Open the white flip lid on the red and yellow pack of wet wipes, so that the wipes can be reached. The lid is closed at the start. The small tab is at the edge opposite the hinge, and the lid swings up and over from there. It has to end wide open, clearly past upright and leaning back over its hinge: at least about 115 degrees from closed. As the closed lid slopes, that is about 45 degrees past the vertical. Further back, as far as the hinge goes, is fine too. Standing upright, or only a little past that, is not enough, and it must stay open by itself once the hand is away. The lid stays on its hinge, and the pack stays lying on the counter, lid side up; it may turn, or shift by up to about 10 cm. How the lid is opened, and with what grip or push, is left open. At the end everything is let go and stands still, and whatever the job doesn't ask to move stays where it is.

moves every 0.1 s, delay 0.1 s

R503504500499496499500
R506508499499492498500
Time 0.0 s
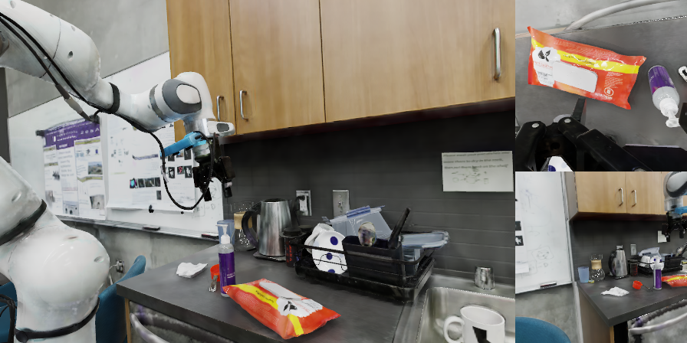C501 R472527441517598495430515570085e392460346

R513518498497482496500
R518527496496474494500
R522535494494466493500
R524539493494462492500
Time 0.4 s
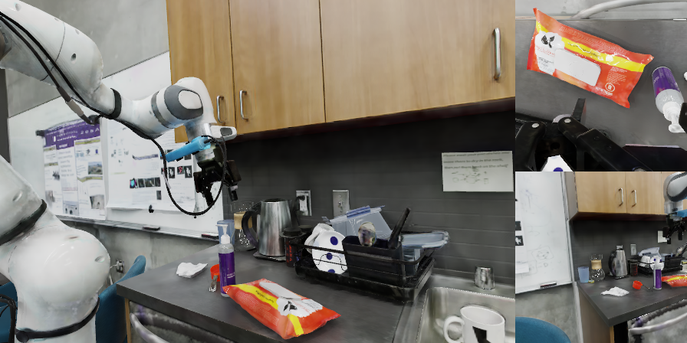C501 R477532441522597496418521553085e393459346

R524541493493460492500
R524541493493459492500
R523540493493458492500
R522540493493457492500
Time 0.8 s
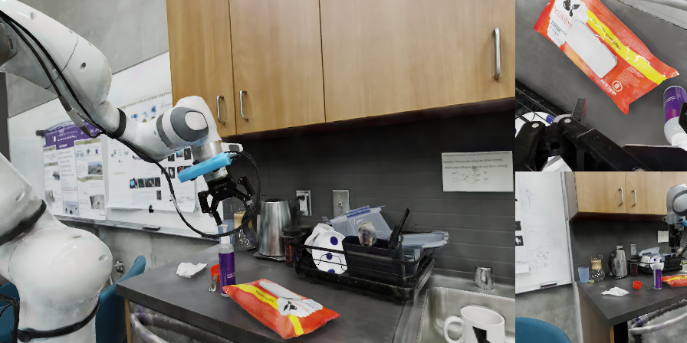C501 R485544440532595499406531516085e396459344

R522540494493457492500
R521540494493457492500
R521539495493457492500
R521539495493456492500
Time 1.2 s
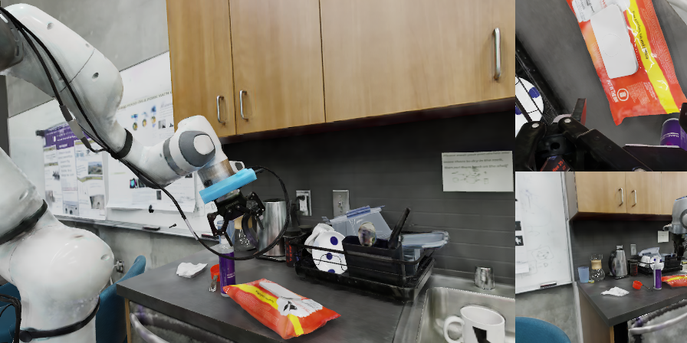C501 R493556438538592508412539473085e400458344

R521539496493457492500
R521538496494457492500
R518535497494461492500
R517531498494465493500
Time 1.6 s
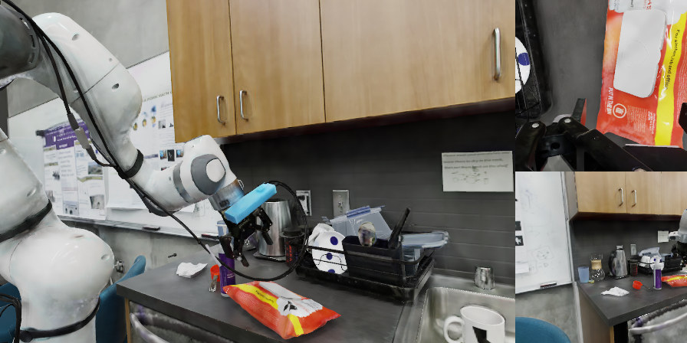C501 R500567437541589519435543437085e407457348

R512524500495473494500
R509518501496479496500
R505510501498487497500
R503504501499492498500
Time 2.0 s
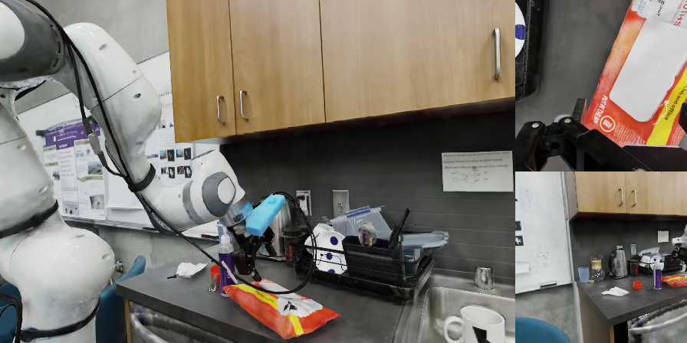C501 R503574436539589524452542423085e413456352

R502500501500495499500
R501498501500497499500
R501498501
R501497501
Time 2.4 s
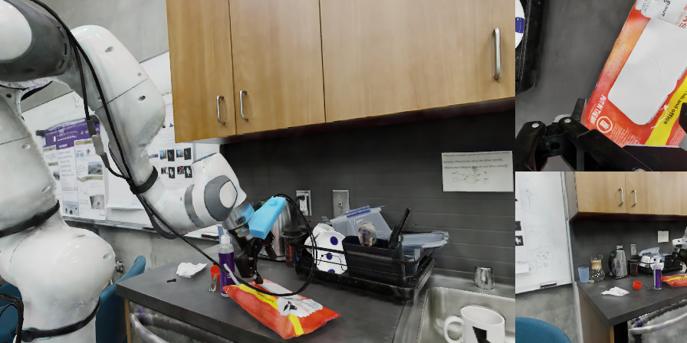C501 R503574436539589525455542422085e414455353

R501498500
R501498500
R501498500
R501498500
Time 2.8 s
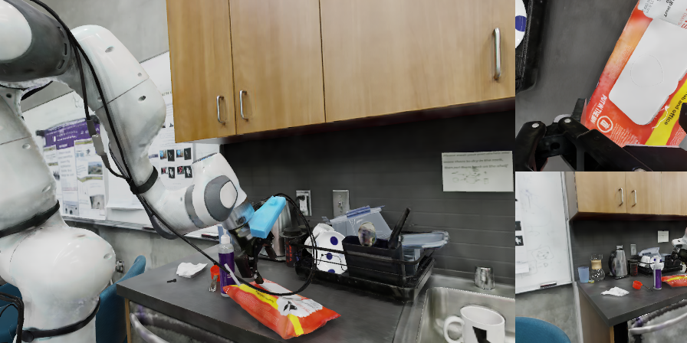C501 R503574436539588525456542421085e414455353

hold
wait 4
R498508498
R496516496
R497523497
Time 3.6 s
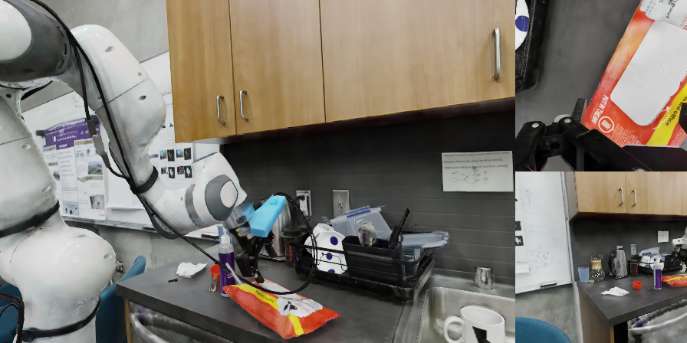C501 R504574437540588526458543420085e415455354

R498529497
R499528499
R501526502
R503519504
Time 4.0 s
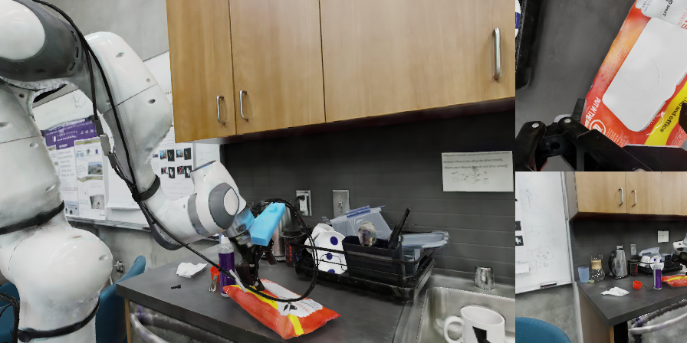C501 R503580436540588526458543420085e417455359

R506512505
R509507506
R509504507
R508503507
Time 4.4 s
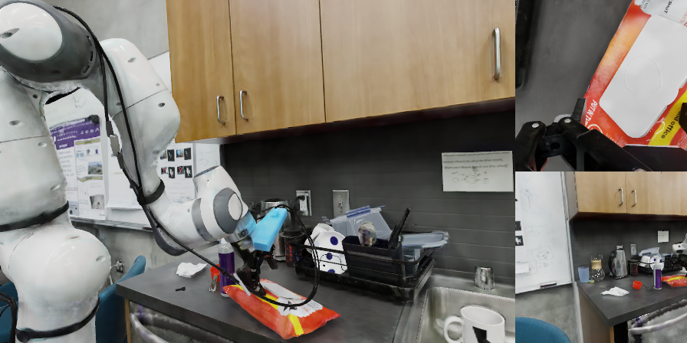C501 R505581436540588526458542420085e419455362

R507503507
R507503508
R508503508
R508503507
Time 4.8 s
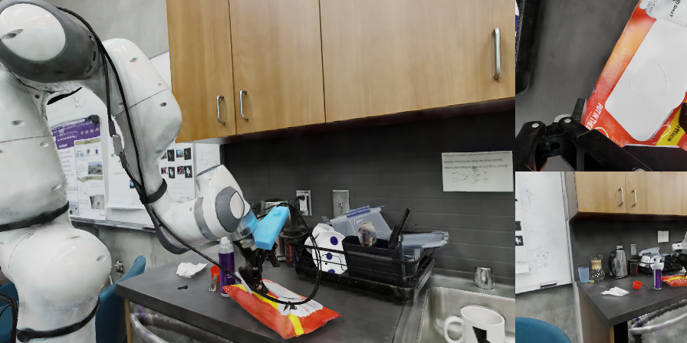C501 R506580438540588526457543421085e420455363

R508503506
R508502506
R508501506
R508499505
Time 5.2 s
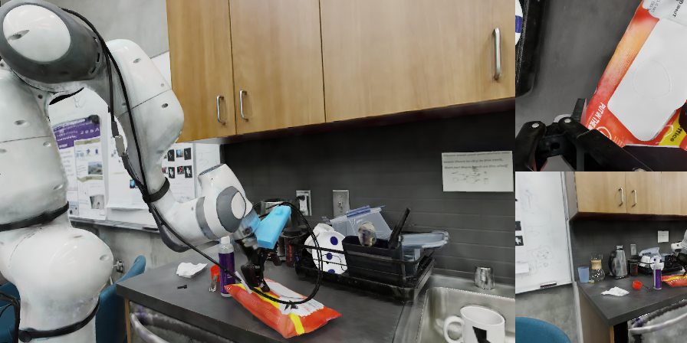C501 R507580439540588527457544421085e421455363

R509497505
R508494504
R507492504
R505488502
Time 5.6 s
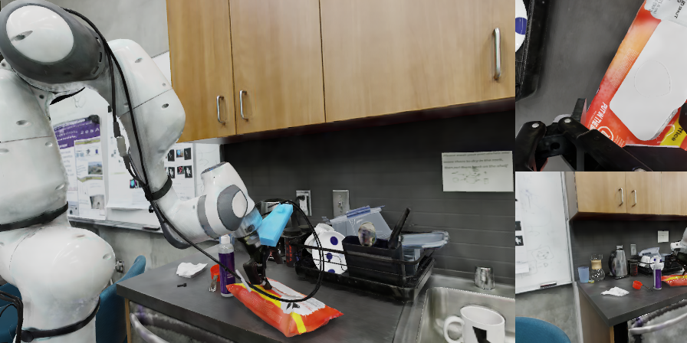C501 R509579440540588527457544421085e421455362

R501487500
R498490498
R497494497e497501486
R497498497
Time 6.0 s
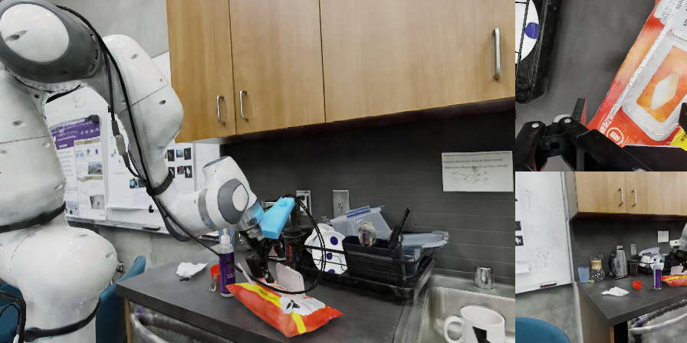C501 R510575441541587527457544421085e420455360

R497501497
R497502498
R498502498
R498501498
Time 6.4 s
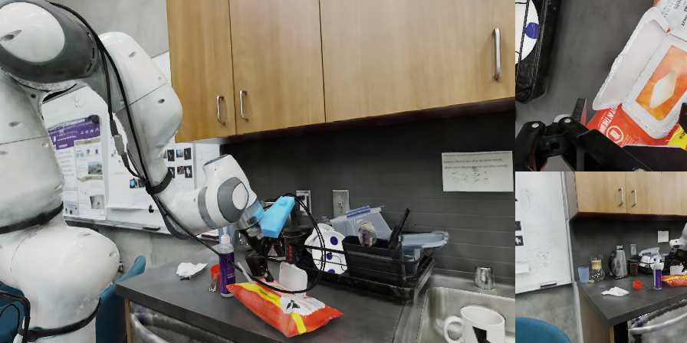C501 R510575440540588526457543421085e420455359

hold
hold
hold
hold
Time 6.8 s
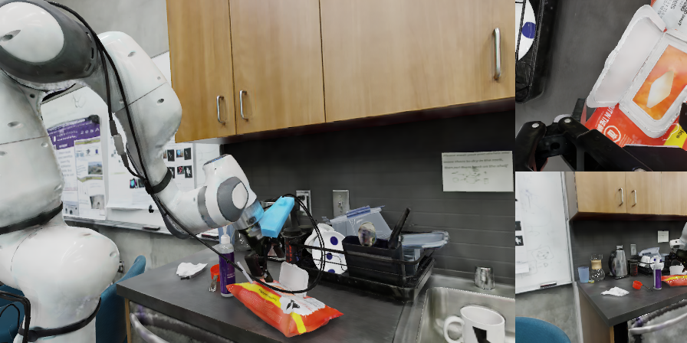C501 R509575440540588525456542421085e420455358

hold
hold
R501494498500500500460
R502487496500500500460
R505488493500500500460
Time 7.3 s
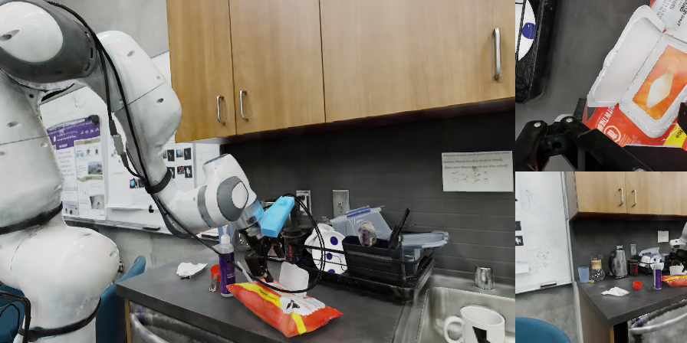C501 R510574439539588525456542421073e420455357

R507490491500500500460
R512495493500499500460
R516500496500498500460
R517504498500498500460
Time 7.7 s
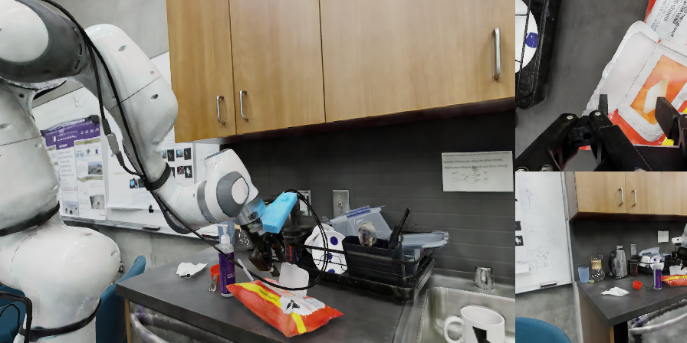C501 R512572437540588525455543422038e419455354

R519507499500498500462
R520512504499498500471
R522514509499498499480
R527519516499498498488
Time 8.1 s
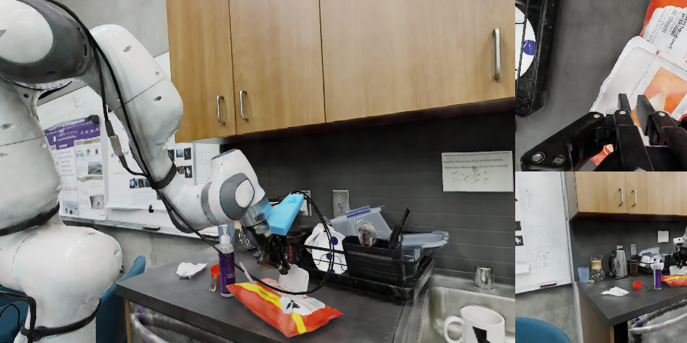C501 R515574436538589525454542422003e422456357

R533523520
R535526521
R534525519499498497500
R530519514498498496500
